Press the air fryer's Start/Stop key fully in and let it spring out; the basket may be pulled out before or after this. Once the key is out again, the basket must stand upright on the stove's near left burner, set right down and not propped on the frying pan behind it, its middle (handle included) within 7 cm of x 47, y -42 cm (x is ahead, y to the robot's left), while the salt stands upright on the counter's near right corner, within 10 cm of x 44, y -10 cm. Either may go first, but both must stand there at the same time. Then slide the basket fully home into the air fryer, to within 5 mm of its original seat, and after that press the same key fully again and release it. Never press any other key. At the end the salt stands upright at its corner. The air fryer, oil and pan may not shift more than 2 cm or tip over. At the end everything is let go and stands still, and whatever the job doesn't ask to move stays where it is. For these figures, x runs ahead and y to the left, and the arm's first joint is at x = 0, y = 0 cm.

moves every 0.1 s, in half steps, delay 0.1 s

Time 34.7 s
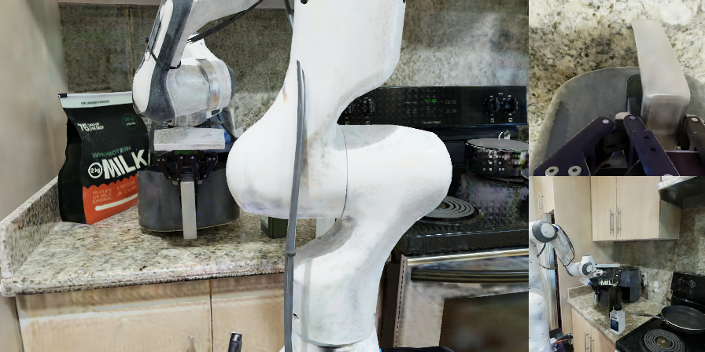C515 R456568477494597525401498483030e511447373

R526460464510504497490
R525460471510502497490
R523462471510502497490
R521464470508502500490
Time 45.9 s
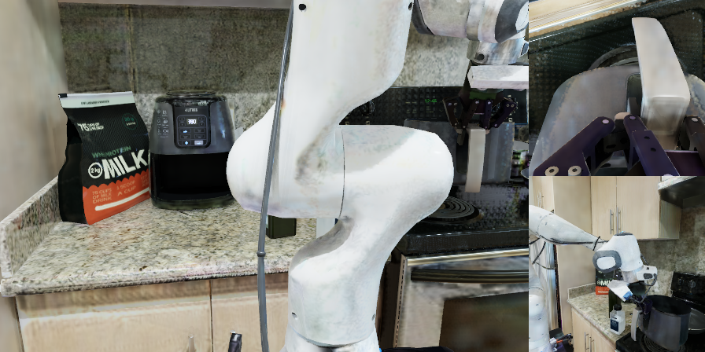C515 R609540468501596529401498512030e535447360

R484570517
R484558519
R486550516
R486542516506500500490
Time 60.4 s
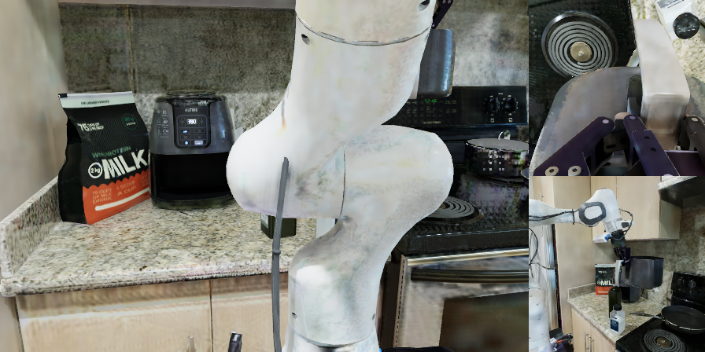C515 R572488469501595531400499506030e529451338

R431490481
R427490482
R421492484494500500490
R411490484494498500490
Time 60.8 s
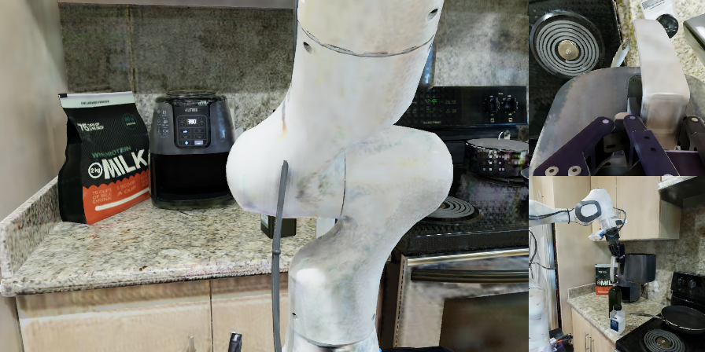C515 R560484467501595532400500505030e527452334

R426494486
R422496487
R418498487
R410498487496500501490
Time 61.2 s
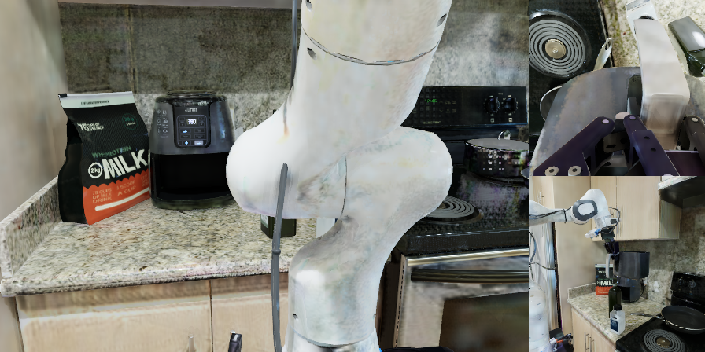C515 R549481467501595531400501503030e526453333

R427502488
R424504487496498501490
R422506487
R413508486494500502490
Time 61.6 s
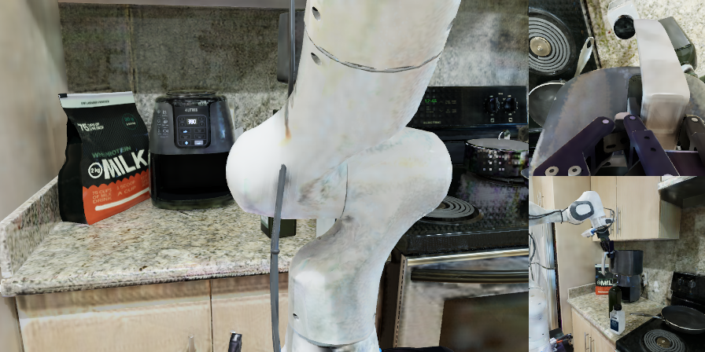C515 R536479466501595532400500501030e526454330

R431508489
R427510488494500502490
R425510489
R416512489494500500490
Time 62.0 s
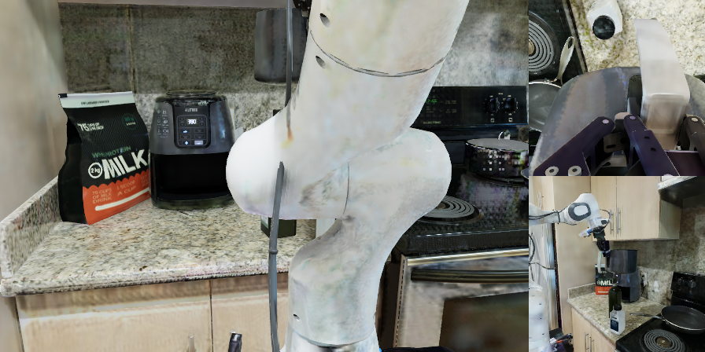C515 R524479465499595531400500499030e525454330

R433512491
R431512489496500499490
R429512490
R421512490496500499490
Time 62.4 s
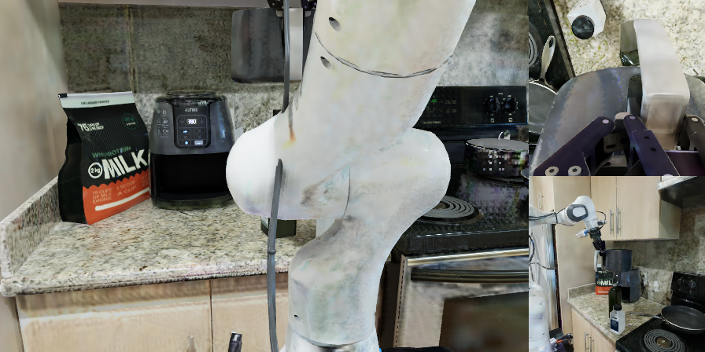C515 R511479464499595531400500497030e524454329

R438512492
R436512492
R433512495496500499490
R425510497
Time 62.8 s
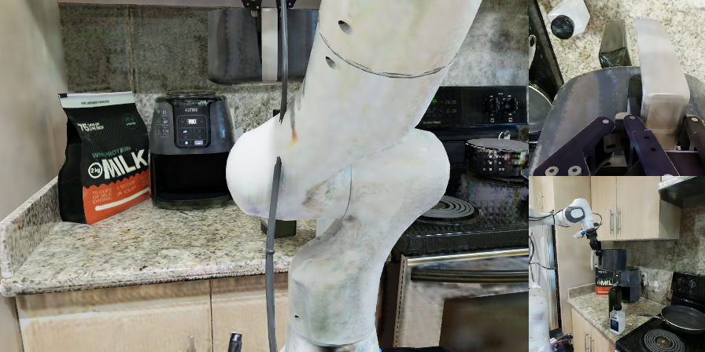C515 R501479462499595531400500496030e524454329

R440510499
R437508504496502499490
R432508508496502499490
R423508512496500499490
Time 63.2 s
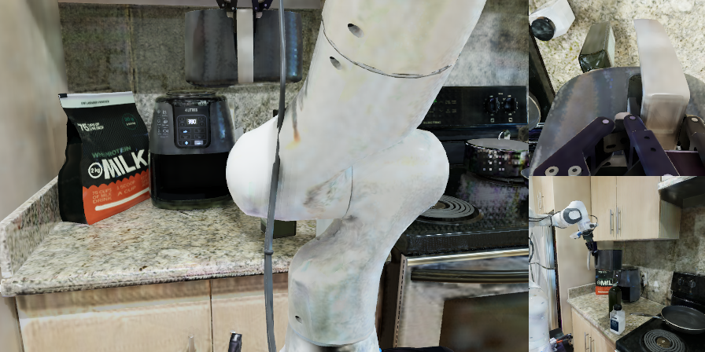C515 R488480459498595531400500494030e523454329

R438506516
R435514519
R431524522496500501490
R424532524
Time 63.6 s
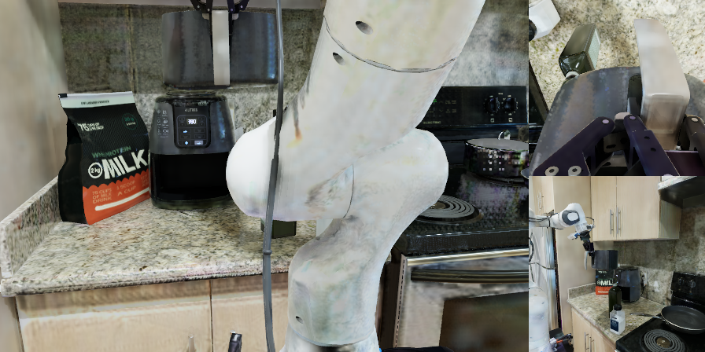C515 R478481458498595530400500492030e522454330

R441528526
R447542528498500499490
R454558529
R452574529498500499490
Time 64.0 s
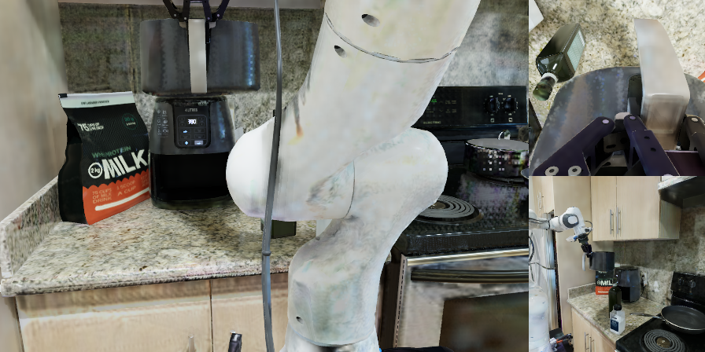C515 R467485458497595530401500490030e521453333

R467566525
R479578524
R492586525498500501490
R497598528
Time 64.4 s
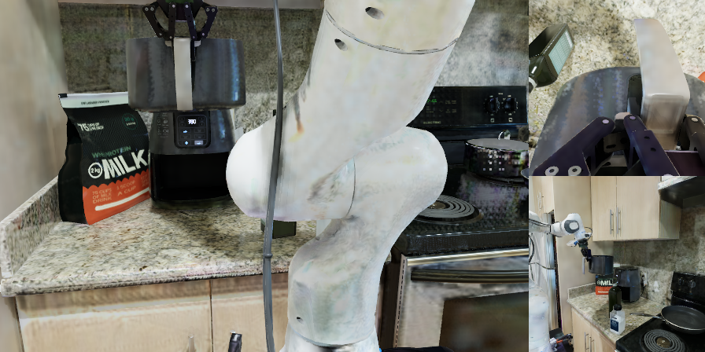C515 R460494459496596529401500488030e520452335

R504582522
R508588521
R509590520499500498490
R508600521
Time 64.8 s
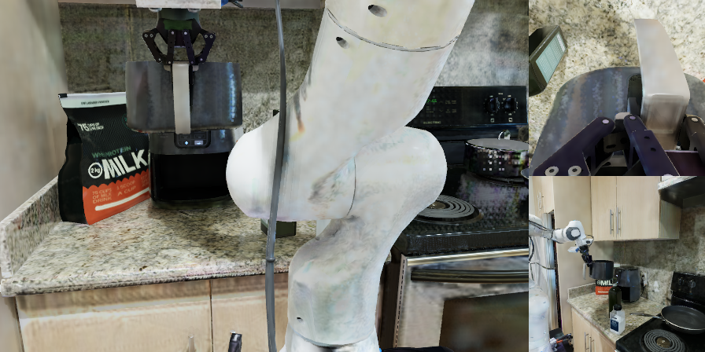C515 R459507461495596529401499487030e520451336

R508582516
R510588516
R510590516499500498490
R510598516
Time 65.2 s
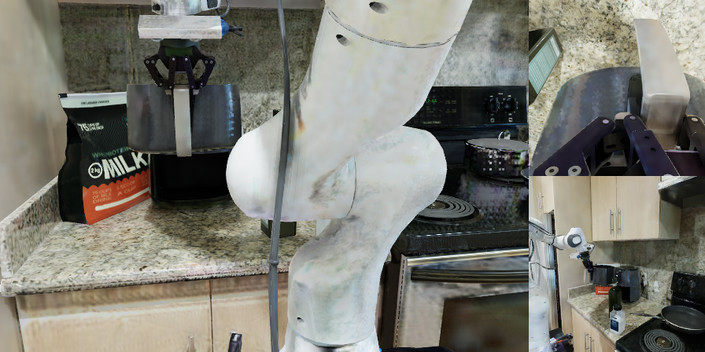C515 R458517462495596529401500486030e520451337

R512608515
R512612513
R514606513498502499490
R514606513
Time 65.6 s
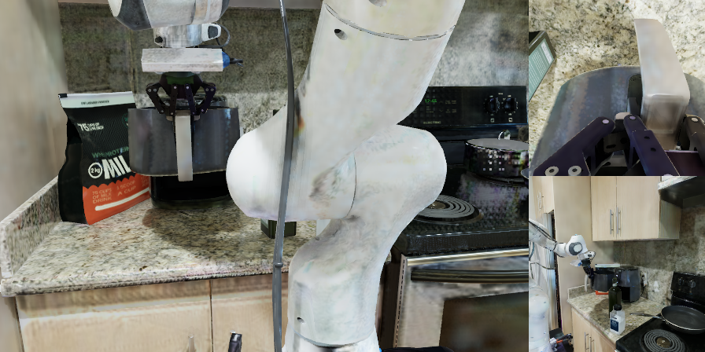C515 R458533463495595529401500484030e519450341

R516606512
R516598512
R518600512498504499490
R520600513
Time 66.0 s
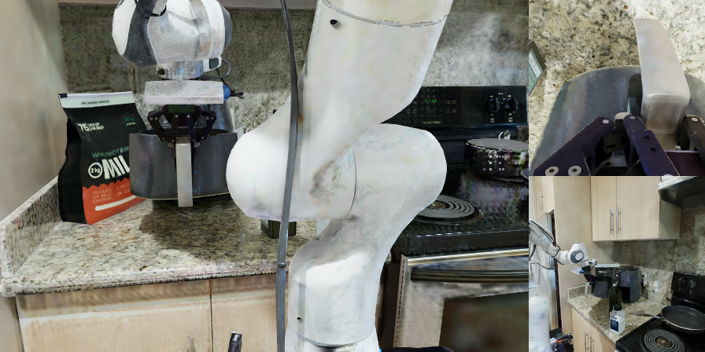C515 R457546464494596528401498484030e517448347

R522596513
R522586521498504494490
R523572525498504494490
R520558530498502494490
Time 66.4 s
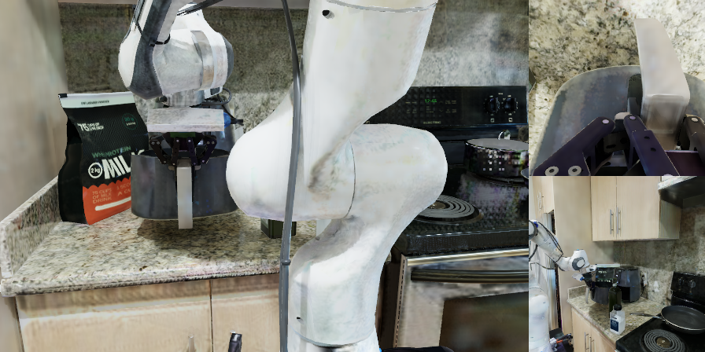C515 R457557465493596528401498484030e515447353

R520546530
R519534524
R517524525
R513516526
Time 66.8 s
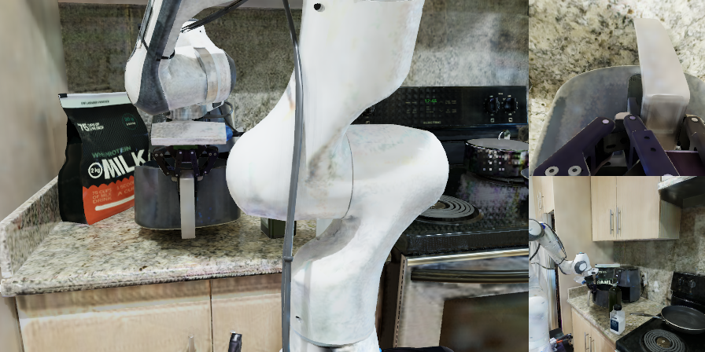C515 R458563468493596527401498484030e513447360

R513510527
R514510529
R514510529
R515512525
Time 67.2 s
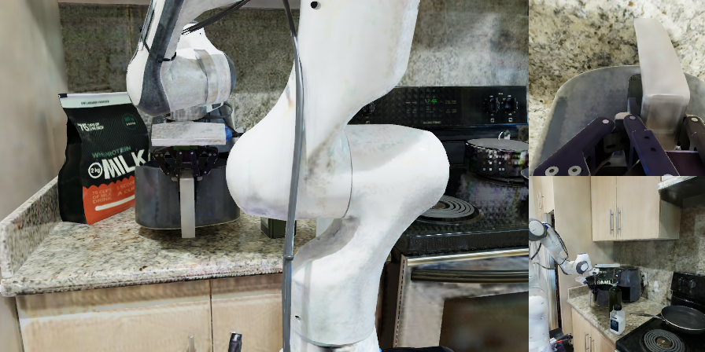C515 R457563471494596527401498484030e513446363

R515512519
R516512514
R517512510
R517510508
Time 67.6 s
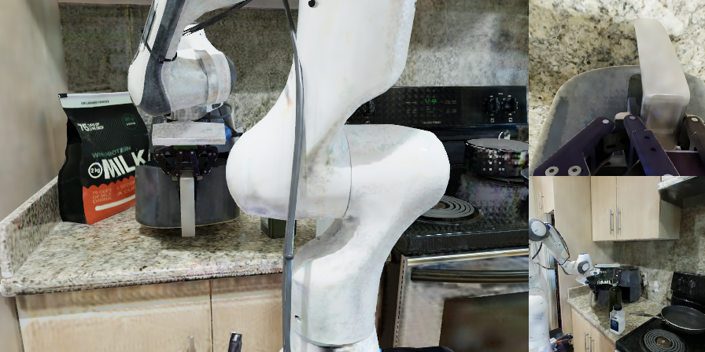C515 R457563472494596527401498484030e512446365

R516508506
R512506505
R505502503
hold
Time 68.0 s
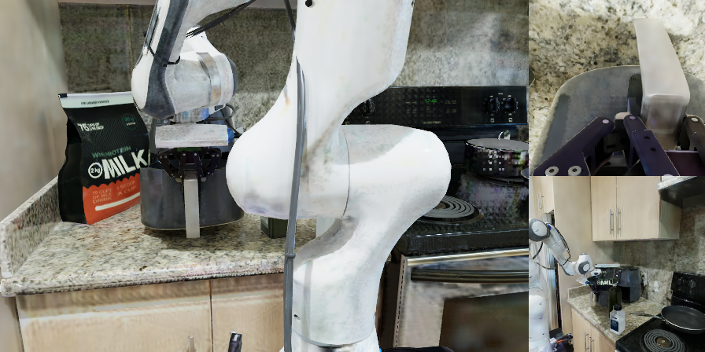C515 R459565473496596527401500485030e512446366

hold
hold
hold
hold
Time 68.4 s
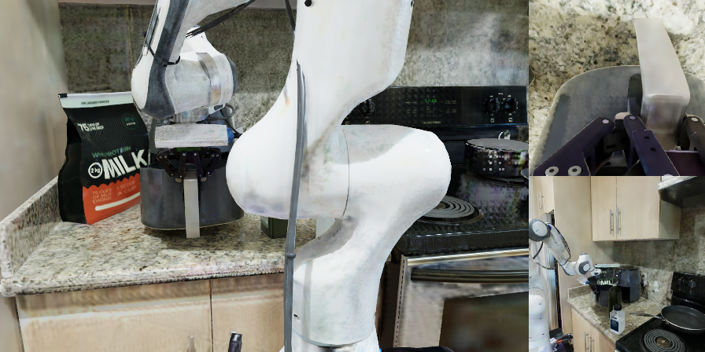C515 R459565473496596527401500485030e512446366

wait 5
R502500506
R500500516502500499490
R498500525
R498500532504500501490
R496502532
R494504531505500503490
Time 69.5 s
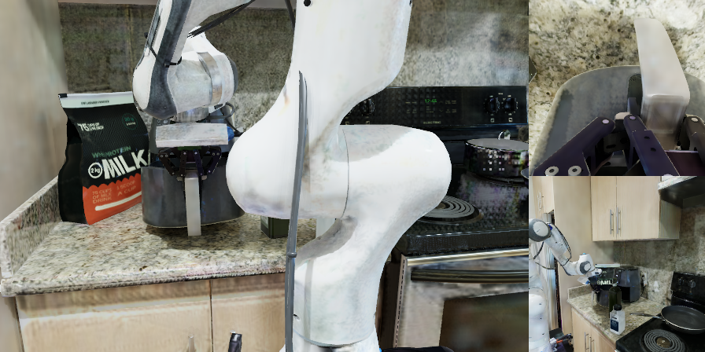C515 R459564476496596529401501485030e512447368

R491504529
R491504529505500503490
R491502527
R490502525
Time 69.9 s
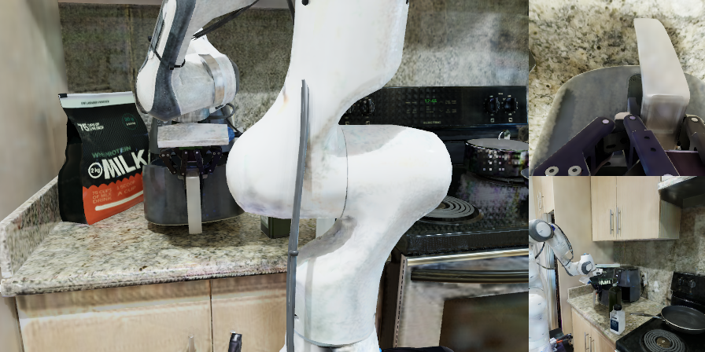C515 R459564479496595530401501485030e512447370

R490502523505500503490
R490502523
R490500523
R490500523
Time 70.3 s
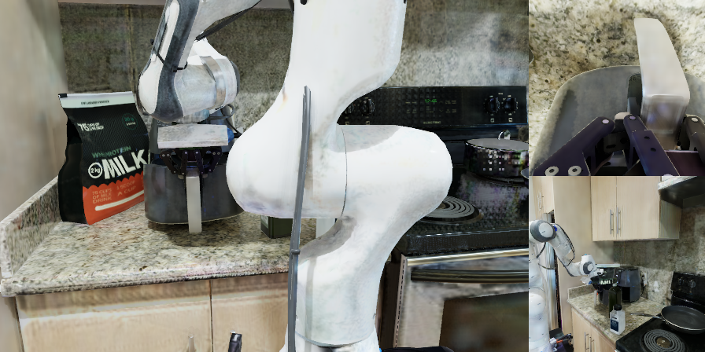C515 R458565482496595531401501486030e512447373

R490500525
R490500525
R491500527
R491500527
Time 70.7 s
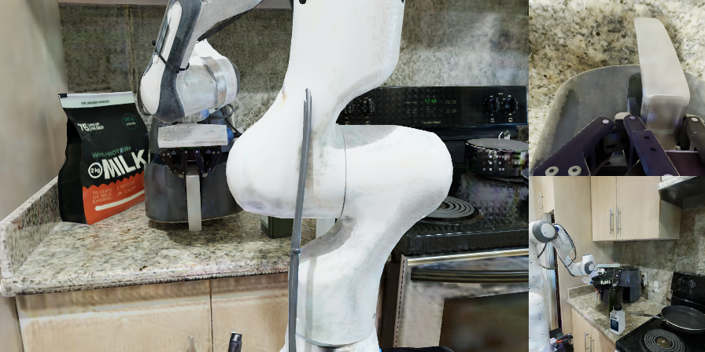C515 R458564484496595532401501486030e512447375

R490500525
R492502519
R493502512
R494502508
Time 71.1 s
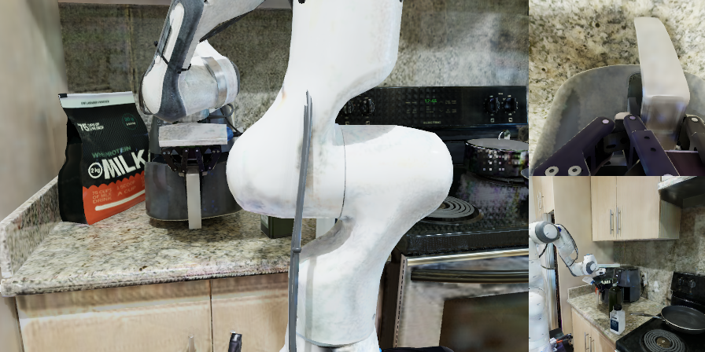C515 R458564487496595532401500486030e512447377

R495502503
R495502503
R495502503
R497502503
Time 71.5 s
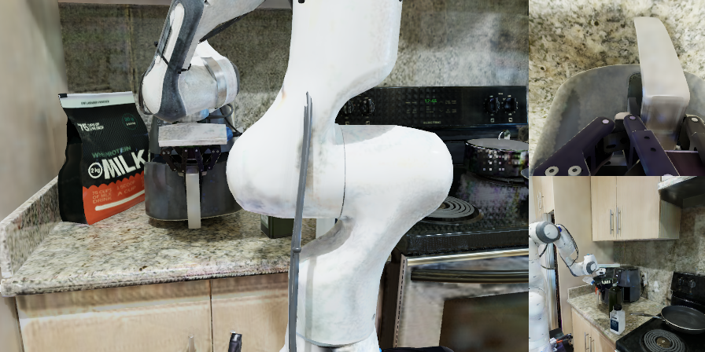C515 R457564487495595532401500485030e512447378

hold
hold
hold
hold
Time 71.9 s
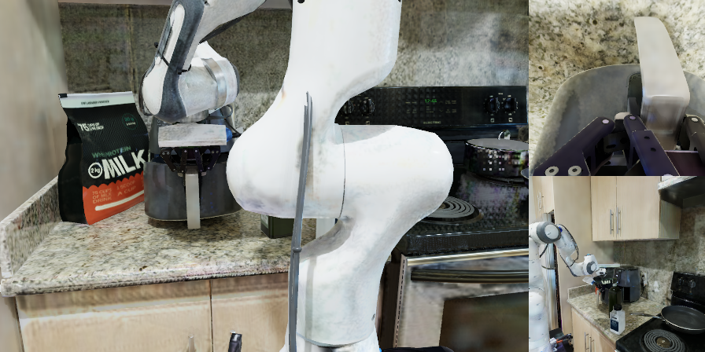C515 R457565488495595532401500485030e512448379

hold
R499498504
R500498508
R499500513
R498500515
R498502515502500499490
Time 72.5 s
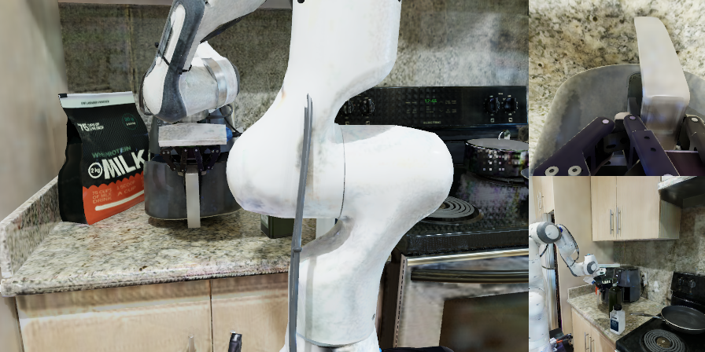C515 R457564489495594533401500485030e512448380

R498502515
R496502518
R497502519
R496502524
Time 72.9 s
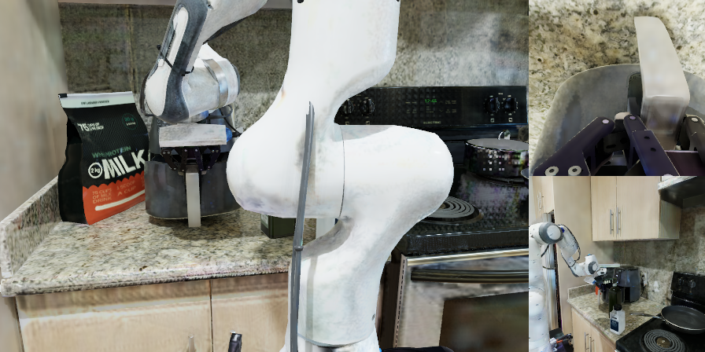C515 R456565491495594534401500485030e512448382

R496502526
R495502528
R495502528
R497502528
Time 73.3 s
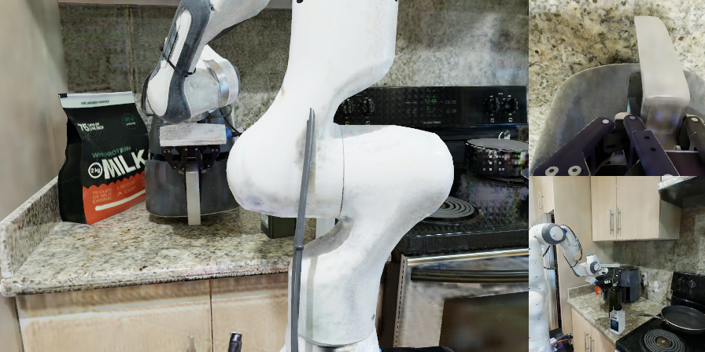C515 R456565494495594534401500485030e512449385

R497502528
R499502527
R499504529
R501504529
